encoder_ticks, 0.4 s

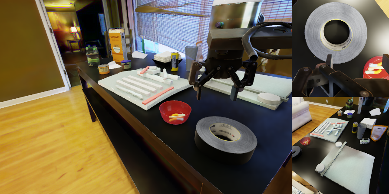R joints 12 -4 12 -163 0 160 73, 336 152 146, 1 0 -100, 74 67 1, 83. Camera 180 503 337, 71 -53 -46, -62 -78 -6
2186,1997,2185,192,2043,3870,2874,83

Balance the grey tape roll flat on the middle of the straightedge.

2192,2072,2197,233,1999,3893,2959,83
